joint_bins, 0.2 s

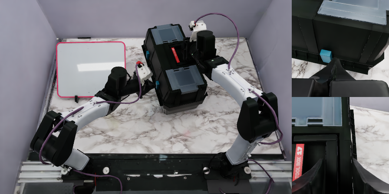R joints 18 100 80 -4 6 1, 501 -151 220, 89 19 -41, 22 -98 1, 43. L joints -32 85 47 24 32 6, 327 12 186, 43 -88 -22, -90 -44 2, 0. Camera -157 43 956, 48 0 -88, 0 -100 0

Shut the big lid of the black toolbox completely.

129 129 129 127 129 127 0 127 132 128 135 128 126 0
